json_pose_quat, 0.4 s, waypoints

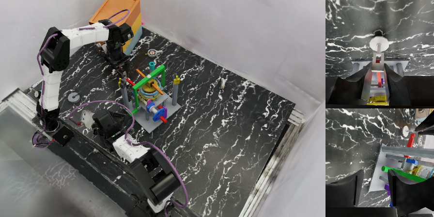R 164 59 116, 42 67 -61, 73 15 67, 50. L 384 213 89, 1 -2 -100, 99 -16 2, 22. Camera -167 -423 1105, 42 31 -85, 60 -80 1
{"right": {"position": [0.164, 0.059, 0.116], "rotation": [0.000, 0.479, 0.759, 0.441], "gripper": 0.050}, "left": {"position": [0.384, 0.213, 0.089], "rotation": [0.013, 0.761, 0.648, -0.003], "gripper": 0.022}}

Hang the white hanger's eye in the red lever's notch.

{"right": {"position": [0.164, 0.058, 0.115], "rotation": [-0.001, 0.480, 0.756, 0.445]}, "left": {"position": [0.383, 0.205, 0.081], "rotation": [0.006, 0.759, 0.651, -0.010], "gripper": 0.000}}
